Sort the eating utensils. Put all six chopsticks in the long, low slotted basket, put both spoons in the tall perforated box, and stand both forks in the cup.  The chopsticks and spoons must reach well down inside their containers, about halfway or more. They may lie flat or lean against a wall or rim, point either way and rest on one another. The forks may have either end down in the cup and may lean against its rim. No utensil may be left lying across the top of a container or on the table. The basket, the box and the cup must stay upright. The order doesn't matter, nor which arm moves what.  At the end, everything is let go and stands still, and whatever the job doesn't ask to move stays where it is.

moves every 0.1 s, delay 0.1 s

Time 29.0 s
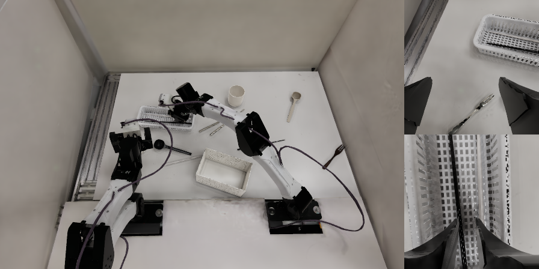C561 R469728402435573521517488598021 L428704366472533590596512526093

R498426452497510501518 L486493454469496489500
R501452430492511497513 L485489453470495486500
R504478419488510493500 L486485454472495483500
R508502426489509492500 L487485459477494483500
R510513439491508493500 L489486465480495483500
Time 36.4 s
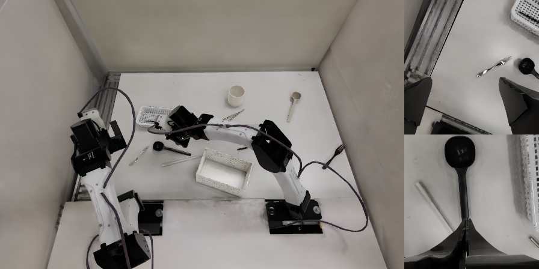C561 R473720364444580519527496596000 L413687347469568566591501542093

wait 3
R497504500501499501540
R495508500501497502540
R494520499501496502532
R494533497501495502500
R496542496500495501500
R498547495498496499500
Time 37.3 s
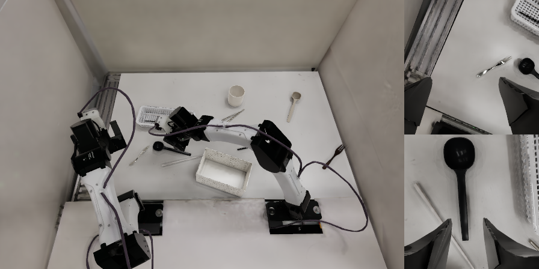C561 R473723364442579520526495596039 L413687347469568566591501542093

R497542495498497499500
R498536496498497499500
R498529496498497500500
R497526496
R498527496
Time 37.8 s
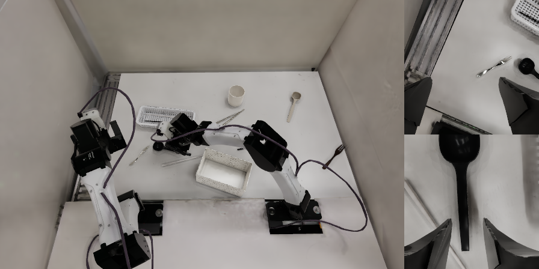C561 R473731364443580518525495597039 L413687347469568566591501542093

R500529495498498499500
R501528495498498498500
R501526495498498498500
R500523496498498499495
R500521496498498499495
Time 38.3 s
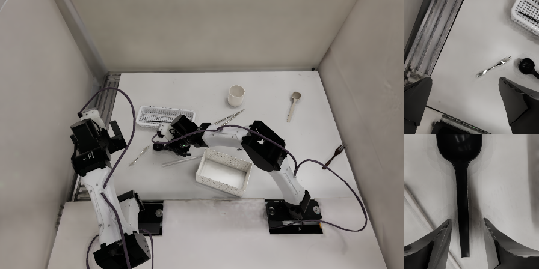C561 R473735364443580518524496597038 L413687347469568566591501542093

R500521495498498499490
R501521495498498499494
R501521495498498499489
R501521495498498498492
R501518495498498498487
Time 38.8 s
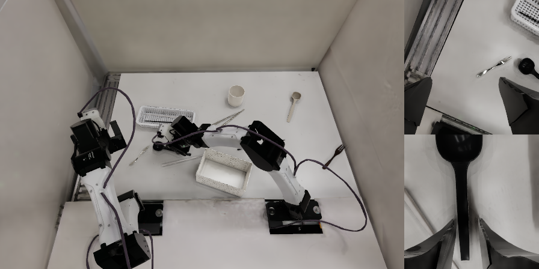C561 R472736364442580518524496597025 L413687347469568566591501542093

R501513496499499499492
R503513496498499498479
R505513497498500497484
R507513496498500496487
R507513496498500496487
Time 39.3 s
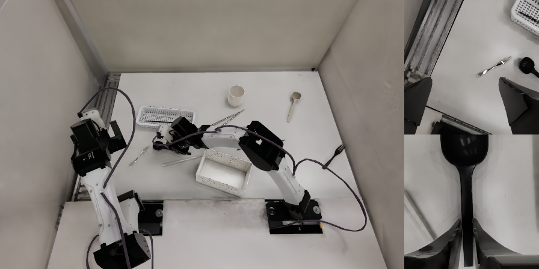C561 R471737363440578517522496597013 L413687347469568566591501542093

R507513496498500496487
R509506495497500495490
R511499494497501494490
R512487493497501493490
R513474493496501493490
R511463494497501494490
R508453496498501496490
R502448499501501500490
R497443503503501504490
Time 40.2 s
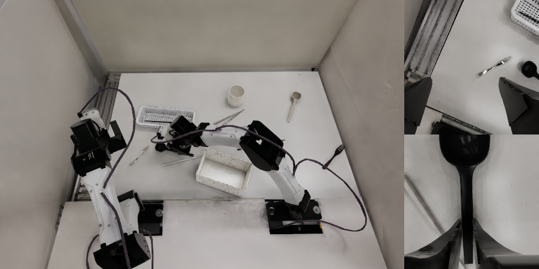C561 R474736361447584512522500598013 L413687347469568566591501542093

R494445505505501506490
R491446507506501508490
R489448509507501509490
R488448509507501509490
R487448510507501509490
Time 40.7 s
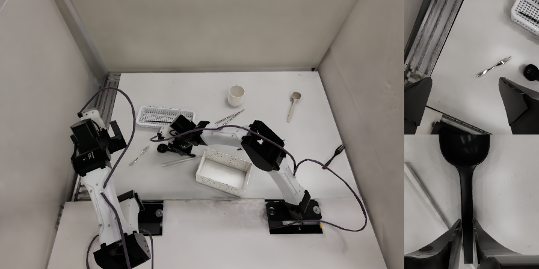C561 R476735360450586510522501598013 L413687347469568566591501542093

R487448510507501509490
R487451509507501509490
R492462507505501508490
R496479503503500504490
R500496501
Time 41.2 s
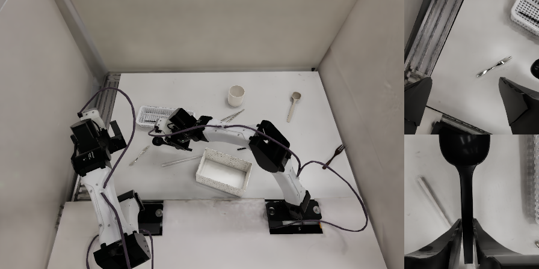C561 R473722362443581515522497597013 L413687347469568566591501542093

R501506500
R501508499
R501507499
R501507499
R501507500
R501507500
R501507500
R501507500
R501507500
R501506500
R501503500
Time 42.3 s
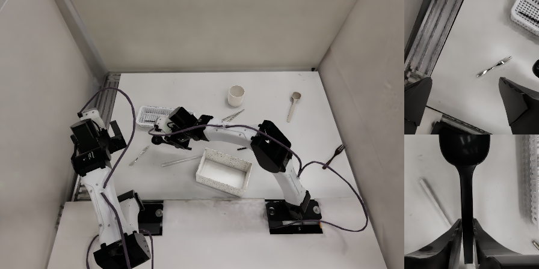C561 R473722362443581516522497597013 L413687347469568566591501542093

hold
hold
hold
R504495498499500498490
R508491495498500496490
R515475493498499493490
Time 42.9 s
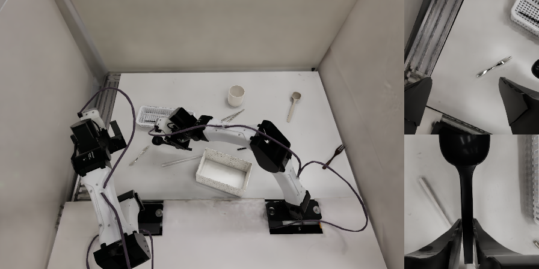C561 R473723362444582515522497597013 L413687347469568566591501542093

R518459492499497491490
R529437489504492486490
R540422486508487482490
R556414480514477475490
R568410476519469469490
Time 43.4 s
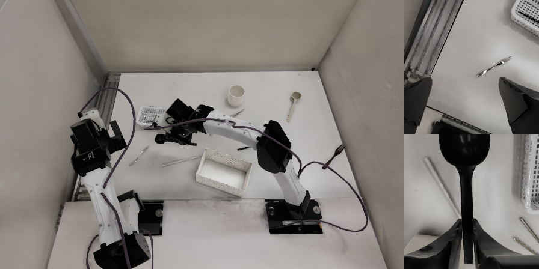C561 R480705360457589514512490599013 L413687347469568566591501542093

R575424472521463465490
R579439471522459461490
R581460470521457458490
R580469472520456457490
R576480473518456458490
